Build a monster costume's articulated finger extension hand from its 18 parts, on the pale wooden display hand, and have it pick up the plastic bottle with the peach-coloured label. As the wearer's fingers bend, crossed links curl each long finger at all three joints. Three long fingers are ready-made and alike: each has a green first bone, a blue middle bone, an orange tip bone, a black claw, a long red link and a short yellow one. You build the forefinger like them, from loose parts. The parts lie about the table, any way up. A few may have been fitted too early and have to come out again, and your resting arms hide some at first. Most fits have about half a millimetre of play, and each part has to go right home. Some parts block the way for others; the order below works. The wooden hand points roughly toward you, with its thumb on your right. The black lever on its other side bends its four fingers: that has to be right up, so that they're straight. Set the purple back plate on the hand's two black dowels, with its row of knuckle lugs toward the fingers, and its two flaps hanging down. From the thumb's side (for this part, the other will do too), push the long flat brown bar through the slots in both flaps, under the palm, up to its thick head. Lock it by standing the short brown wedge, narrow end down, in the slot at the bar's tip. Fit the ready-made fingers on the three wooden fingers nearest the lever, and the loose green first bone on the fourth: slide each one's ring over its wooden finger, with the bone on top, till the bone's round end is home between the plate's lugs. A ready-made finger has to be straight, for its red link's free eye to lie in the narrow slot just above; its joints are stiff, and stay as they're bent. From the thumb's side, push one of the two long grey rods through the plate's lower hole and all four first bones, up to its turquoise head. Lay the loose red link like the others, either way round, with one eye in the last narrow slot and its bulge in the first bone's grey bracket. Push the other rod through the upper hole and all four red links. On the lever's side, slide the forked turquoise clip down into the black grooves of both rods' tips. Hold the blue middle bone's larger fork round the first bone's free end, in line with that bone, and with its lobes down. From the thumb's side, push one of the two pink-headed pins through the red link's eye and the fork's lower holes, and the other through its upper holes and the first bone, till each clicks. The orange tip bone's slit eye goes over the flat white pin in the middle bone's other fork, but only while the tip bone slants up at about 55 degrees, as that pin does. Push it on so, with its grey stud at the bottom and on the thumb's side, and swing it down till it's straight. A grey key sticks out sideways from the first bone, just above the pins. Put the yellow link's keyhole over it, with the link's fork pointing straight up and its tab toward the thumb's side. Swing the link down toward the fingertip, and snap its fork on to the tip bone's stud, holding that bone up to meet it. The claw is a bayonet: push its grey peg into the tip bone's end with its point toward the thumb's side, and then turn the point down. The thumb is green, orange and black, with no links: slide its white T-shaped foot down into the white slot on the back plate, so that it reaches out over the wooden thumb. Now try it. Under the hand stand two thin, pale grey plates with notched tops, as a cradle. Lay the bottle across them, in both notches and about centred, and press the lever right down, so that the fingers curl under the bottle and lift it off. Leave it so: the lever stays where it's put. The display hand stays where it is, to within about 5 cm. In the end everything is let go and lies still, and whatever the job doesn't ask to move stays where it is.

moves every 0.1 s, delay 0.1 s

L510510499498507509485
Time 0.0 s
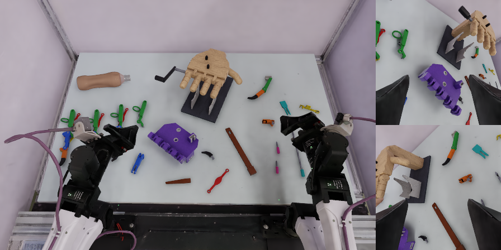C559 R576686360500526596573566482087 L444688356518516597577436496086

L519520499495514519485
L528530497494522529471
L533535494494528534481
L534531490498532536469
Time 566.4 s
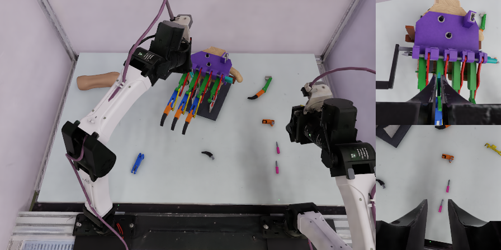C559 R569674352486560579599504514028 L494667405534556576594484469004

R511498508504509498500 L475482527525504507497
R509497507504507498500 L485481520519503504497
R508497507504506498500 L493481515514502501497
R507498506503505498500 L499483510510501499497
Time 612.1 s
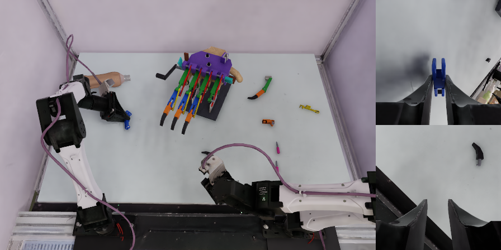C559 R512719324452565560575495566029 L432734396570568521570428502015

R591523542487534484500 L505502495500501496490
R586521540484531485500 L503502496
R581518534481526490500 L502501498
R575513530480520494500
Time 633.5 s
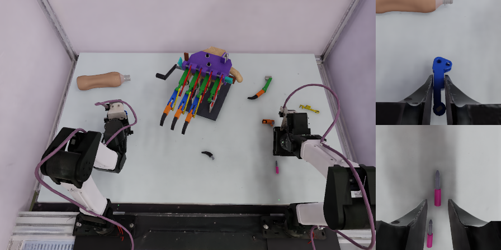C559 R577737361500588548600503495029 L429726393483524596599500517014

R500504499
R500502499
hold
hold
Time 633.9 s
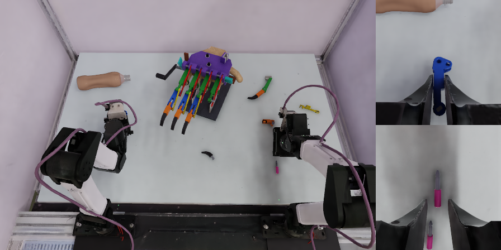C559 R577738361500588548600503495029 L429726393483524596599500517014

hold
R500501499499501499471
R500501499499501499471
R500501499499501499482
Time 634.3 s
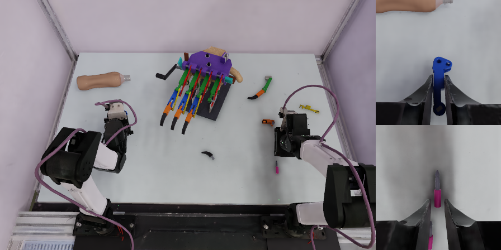C559 R577738361500588548600503495013 L429726392483524596599501517014

R500501499499500500492
R500501499499500500492
R500501499499500500492
R500501499
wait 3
R500489499
R500478498
R500469498
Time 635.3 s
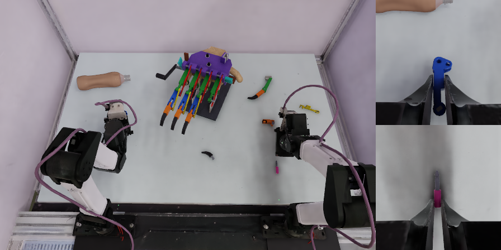C559 R577737361501588547600502494009 L429726392483524596599501517014

R500462500
R500466505503500500492
R500475505504500500492
R500484503
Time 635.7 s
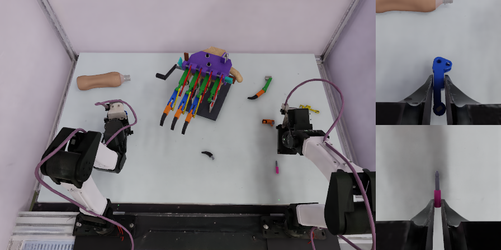C559 R577732360501589545600502494009 L429726392483524596599501517014

R500487503
R500486505504500500492
R500485507504500500492
R500486507505500500492
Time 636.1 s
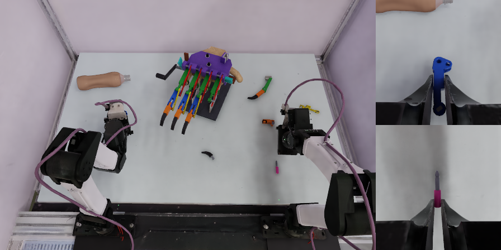C559 R577731359501590544600502494009 L429726392483524596599501517014

R499489507504500500492
R500494504
R500498502
hold
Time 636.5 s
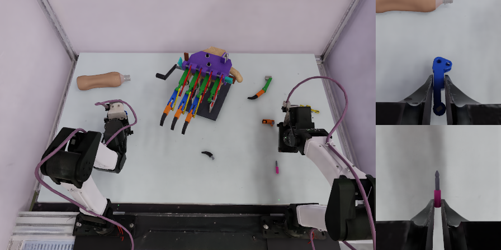C559 R577728361501588547600502494009 L429726392483524596599501517014

hold
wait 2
R492493506499492500492 L507487505503501502490
R483484513498485499492 L514475511506503504490
R468471521497473499492 L524454518511504506490
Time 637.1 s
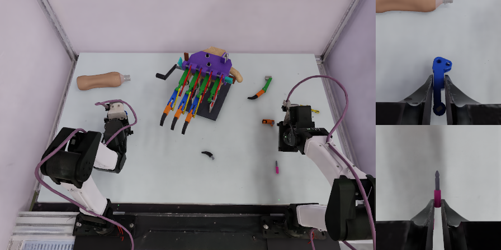C559 R576726362500588547600502495009 L429726392484524596599501516014

R457465524496464499492 L531433525517506508490
R449463519495457499492 L534419525521505508490
R446464513494454498492 L534416521521504508490
R443466505494452498492 L533419513519503508490
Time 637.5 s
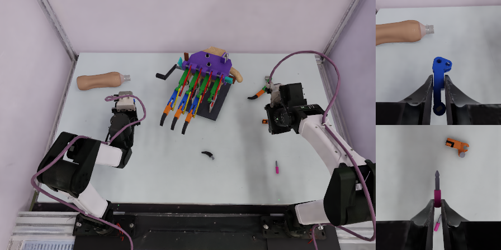C559 R564712373488587548597500526009 L440710398491509599600505509014

R442466501494451498492 L532419508518502507490
R443469494494452499492 L530418501518501506490
R445471491494453500492 L528417497518500505490
R452478486495458500492 L526417491517500504490
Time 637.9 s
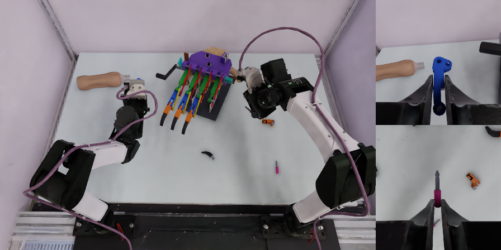C559 R545698378471587539576497564009 L452687400497489599600509504014

R457483483495462501492 L525417488516500503490
R466490481495469501492 L521418482516499502490
R471492483495473501492 L519418478516499501490
R481498486495481501492 L515420473515499500490
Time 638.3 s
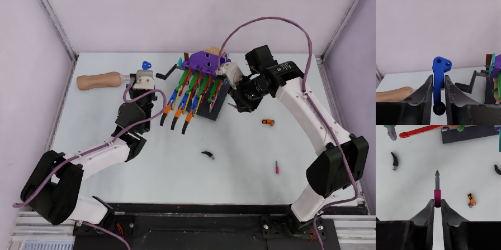C559 R533689376460587527552497586009 L461663396500472596600509503014

R489503489495487501492 L512420470514498499490
R495507491495492501492 L509421465513498499490
R496507493496494502492 L507423461512498499490
R495507495496495502492 L517445458505498506490
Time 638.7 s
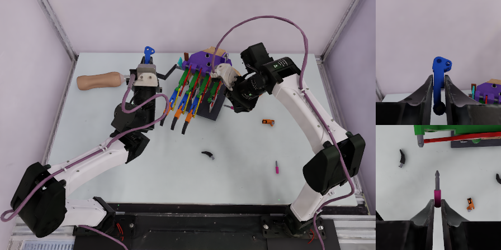C559 R530688374458588522543497590009 L467639386500457590600506502014

R495506496497495502492 L528466457499498513490
R496506496497496502492 L540506470492498523490
R498505497498498501492 L545538484487496531490
R499503498 L542562495486495536490
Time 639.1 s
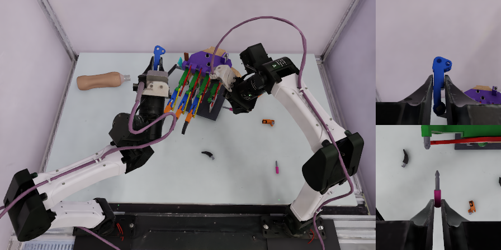C559 R529689374456588519540500592009 L477628371508454588599513498014

R501503499 L543578499485495539490
R501503499 L542586496485496541490
R501503499 L539584491487497541490
R501503499 L533581485490498542490
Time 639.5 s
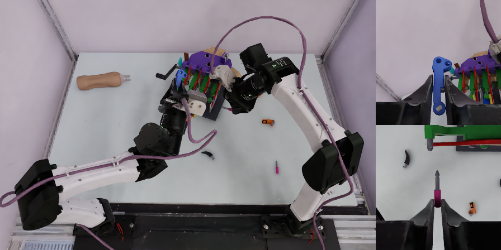C559 R528688373455587519539500592009 L490649369519471594589546496014

R501503499 L529581482491499542490
R501502499 L525580479493499545490
R501501500 L523578478495499548490
L521566484498495551490
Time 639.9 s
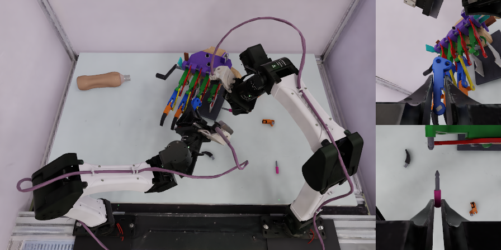C559 R529689373456588518539501592009 L500672362529488595563577490014

L519554491501491552490
L517529510504486547490
L516505526507483541490
L507489533506486526490
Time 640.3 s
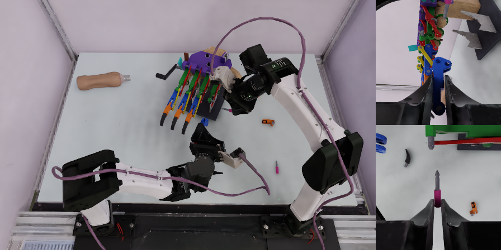C559 R529689373456588518539501592009 L507690359527502596519598492014

L495487535505490516490
L489492524502493509490
L494496514501496505490
L501497505
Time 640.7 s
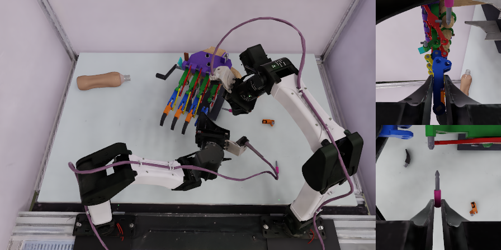C559 R529689373456588518539501592009 L506687368517502599503600498014

L504497503
L504497503
L504497503
L503498503
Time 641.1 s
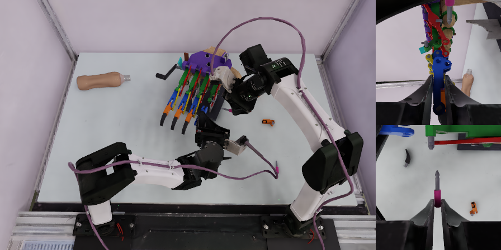C559 R529689373456588518539501592009 L506686368517501599502600498014

L502501502
L500503502
L500503501
hold
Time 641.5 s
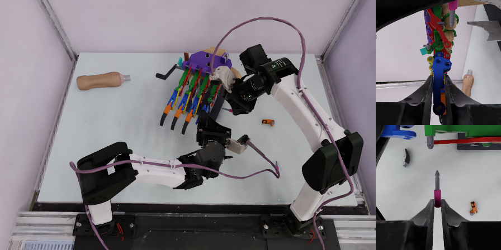C559 R529689373456588518539501592009 L507686369517501599502600498014

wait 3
L500500503500499501490
L502500506499497502490
L503500507499496502490
L503501507499497502490
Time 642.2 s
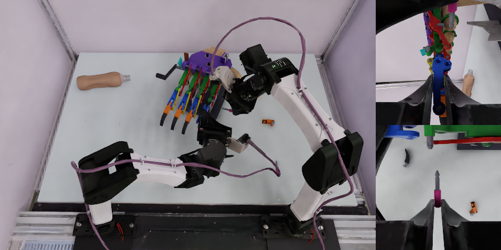C559 R529689373456588518539501592009 L508686370516502599501600498014

L501502506
L499503504
L499502502
hold
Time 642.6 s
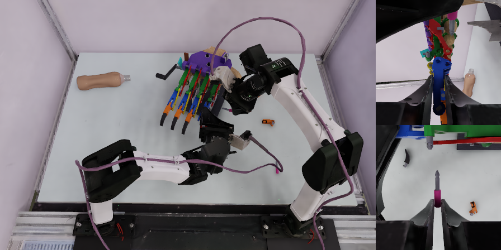C559 R529689373456588518539501592009 L509686372514502599499600498014

hold
hold
L501501500
L502502500
L502502500
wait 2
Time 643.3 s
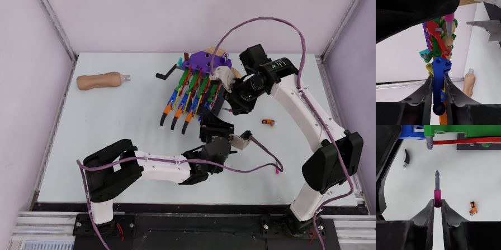C559 R529689373456588518539501592009 L509687372514503599498600497014

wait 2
L500498500
L501497501
L501497501
L500498500
hold
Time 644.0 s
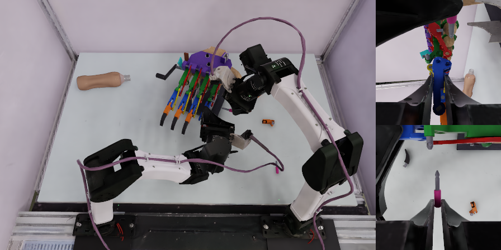C559 R529689373456588518539501592009 L509686372514502599499600498014

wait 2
L497501497
L496502494
L495502492
L494503491
L495502495
L497501498
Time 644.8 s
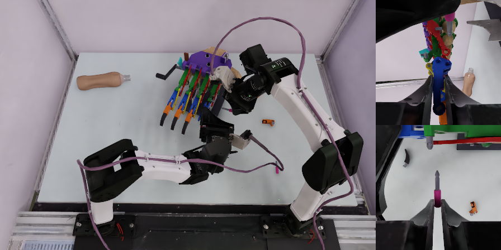C559 R529689373456588518539501592009 L509687372512503599499600497014

L500498500
hold
L501498499
L501498499
L501498499
L501498499
L501498499
L501498499
L501498499
L500498499
L500498499
L500498499
L500498499
L500498499
hold
L499498499
L499498499
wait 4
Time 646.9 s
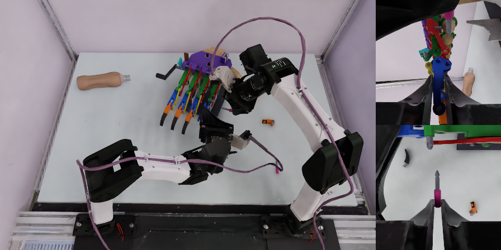C559 R529689373456588518539501592009 L508687372513503599499600497014

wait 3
L501500500
L503500500
L503500501
L502500501
L502500501
L503500501
L503500501
L502500501
L502500501
L502500501
L502500501
L502500501
L502501500
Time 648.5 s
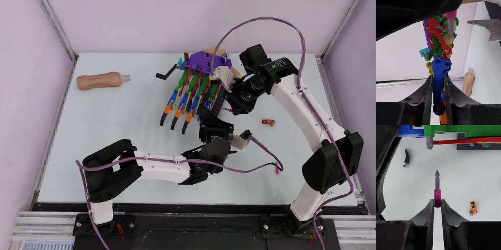C559 R529689373456588518539501592009 L508686372513502599500600498014

L501502500
L501503500
L501503500
L501503500
L501503500
L501503500
L500503500
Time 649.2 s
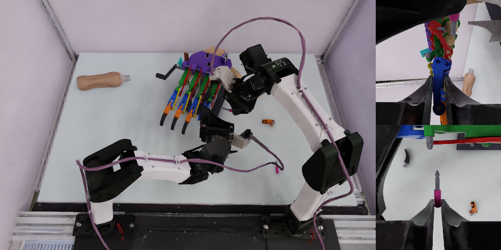C559 R529689373456588518539501592009 L509686372513502599500600498014

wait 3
L500501501
L501501502
L502501503
L502500504
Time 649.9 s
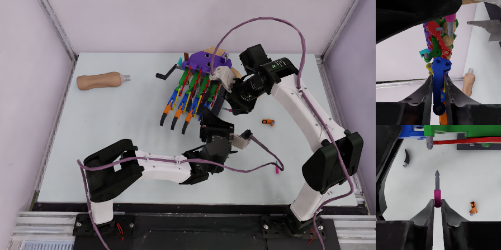C559 R529689373456588518539501592009 L509687372513503599499600497014

L502499505
L502498505
L502499506
L501499506
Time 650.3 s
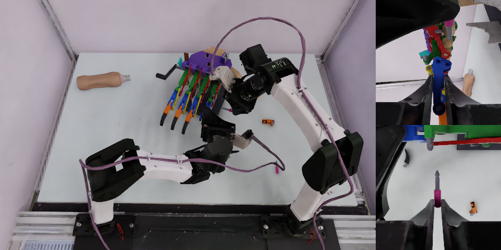C559 R529689373456588518539501592009 L510687373513503599499600497014

L501500506
L501499506
L501499505
L501498505
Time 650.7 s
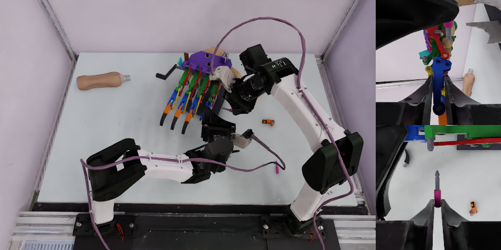C559 R529689373456588518539501592009 L510687373512503599499600497014

L501499505
L501498504
L501499502
hold
hold
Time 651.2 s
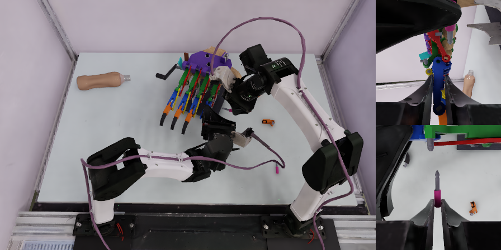C559 R529689373456588518539501592009 L510687374513503599499600497014

hold
L500499501
L501499502
L501499504
L502499505
L502500505
L502500505
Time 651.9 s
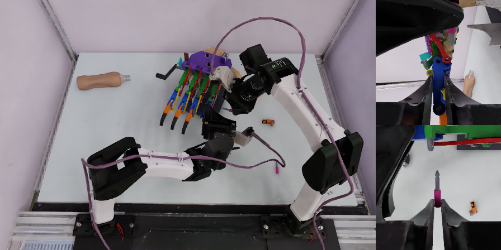C559 R529689373456588518539501592009 L511687375513503599499600498014

L501500504
L501500503
L501500502
L500500502
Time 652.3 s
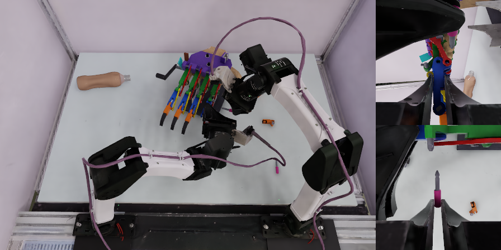C559 R529689373456588518539501592009 L511687376513503599499600498014

hold
hold
hold
hold
hold
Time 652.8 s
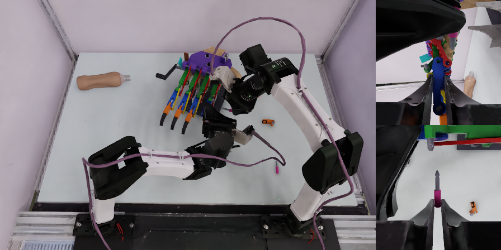C559 R529689373456588518539501592009 L511686376513503599499600497014

hold
R495500501499499504492 L500500499
R491500503499499506492 L500500499
R487500503498499508492 L499500498
R487500503499499508492 L499500498
R487501504498499507492
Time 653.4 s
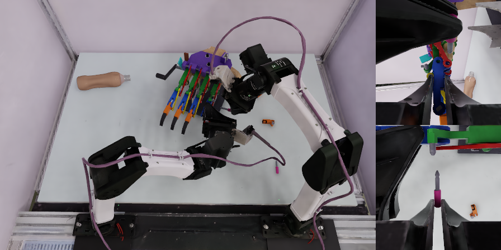C559 R527689373453586518538502592009 L511686376513503599499600497014

R487502504498499506492
R489503504498499505492
R488503505498500504492
R487504505498500503492
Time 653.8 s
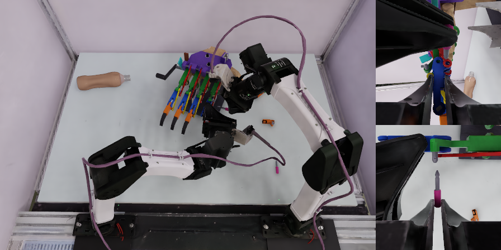C559 R525688374450585518538503593009 L511686376513503599499600497014

R489504505498500503492
R490504505498500502492
R491504505498499502492
R491505505498499502492
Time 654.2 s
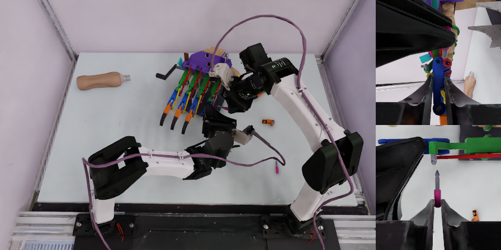C559 R525688374449584518539504592009 L511686376513503599499600497014

R491505505
R491504505
R492503504
R493499503
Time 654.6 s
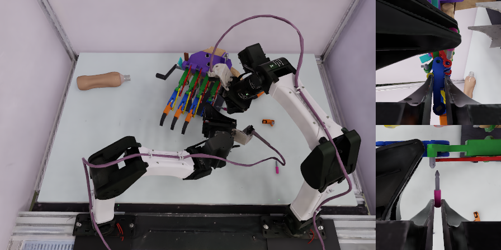C559 R524690375449584516538506592009 L511686376513503599499600497014

R495497501
R497496500
hold
hold
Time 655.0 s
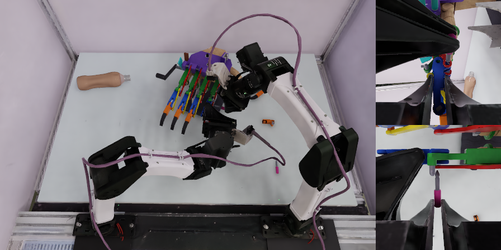C559 R522689375447583516538506592009 L511686376513503599499600497014

hold
R500500500
R498500500
R497500501
R496500501
R496500502
R496502503
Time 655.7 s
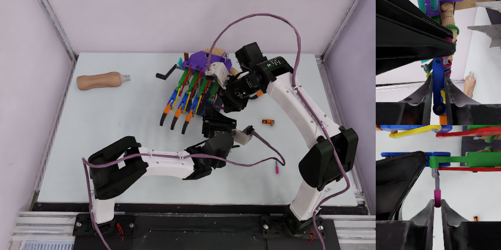C559 R521688375447583516537506593009 L511687376513503599499600497014

R496503504
R496503504
R495502504
R494502504
